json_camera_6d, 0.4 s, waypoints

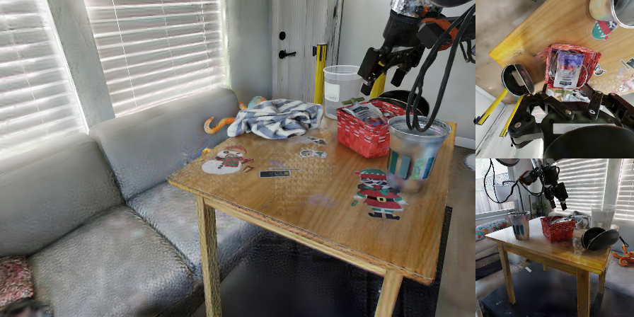R 321 -155 669, -3 71 71, -90 29 -33, 88. Camera 334, -6 -88 -47
{"arm": {"position": [0.321, -0.155, 0.669], "rotation": [0.441, 0.646, -0.623, -0.897, 0.293, -0.331], "gripper": 0.088}}

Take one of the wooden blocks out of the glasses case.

{"arm": {"position": [0.361, -0.176, 0.703], "rotation": [0.876, 0.275, -0.397, -0.482, 0.553, -0.679], "gripper": 0.088}}
